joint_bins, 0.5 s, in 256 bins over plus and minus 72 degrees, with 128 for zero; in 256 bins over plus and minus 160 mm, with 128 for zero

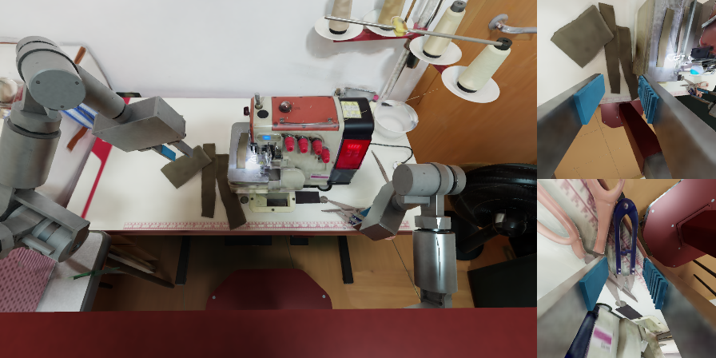R joints 115 -115 90 91 -15 -108 -52, 309 -261 34, 12 16 -98, -82 57 -1, 39. L joints -126 -86 124 -107 -36 114 -54, 415 209 210, 14 -30 -94, 1 -95 30, 38. Torso joints 194. Base. Head 0 60. Camera 61 -1 709, 49 0 -87, -1 -100 0

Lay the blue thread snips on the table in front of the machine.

126 132 122 127 134 129 134 133 128 128 128 128 128 128 128 129 128 128 128 128 128 128
